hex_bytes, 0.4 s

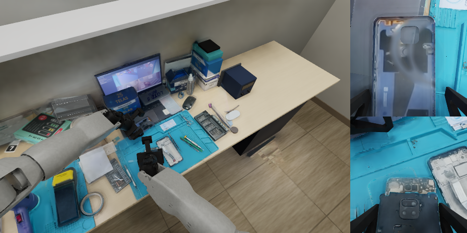R -117 778 343, -12 76 64, 98 0 18, 68. L -205 787 493, 33 89 31, 64 3 -77, 89. Base. Camera 816, 0 81 59, 100 0 0

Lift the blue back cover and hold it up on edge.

8008008008008008006707F77EC842805807803002800800800
